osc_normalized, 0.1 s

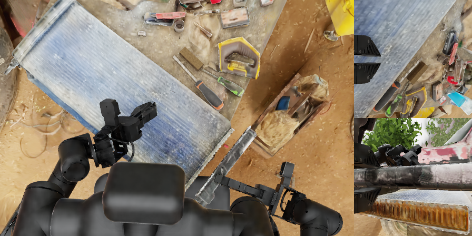R 126 -192 98, 29 96 2, 1 2 -100, 38. L 344 30 91, 61 -42 -68, -12 -89 44, 11. Camera 79 -70 1429, 17 1 -98, 5 -100 0

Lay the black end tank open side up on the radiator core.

[0.068, -0.006, 0.084, 0.022, -0.012, 0.005, 1.00, 0.010, -0.007, 0.039, -0.079, 0.030, -0.042, 0.56]
